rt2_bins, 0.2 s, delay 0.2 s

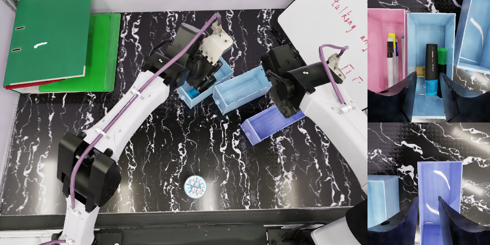R 377 -268 114, 28 -54 -80, -89 -45 0, 27. L 478 -36 99, 41 -55 -73, -81 -59 0, 33. Camera 141 26 762, 27 0 -96, -2 -100 -1

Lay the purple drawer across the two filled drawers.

0 128 128 128 128 128 128 172 86 133 130 129 129 129 2
